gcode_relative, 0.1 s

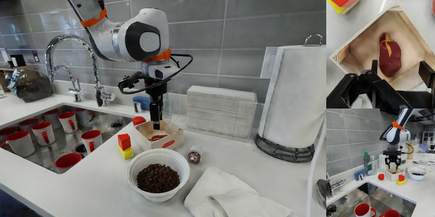R 493 -95 76, -1 -1 -100, 93 37 -1, 64. Camera 54 -351 353, 81 43 -40, 46 -89 -3

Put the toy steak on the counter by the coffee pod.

G91 G1 X-2.1 Y-0.6 Z-7.4 A0.1 B-0.2 C-0.3 S63.9
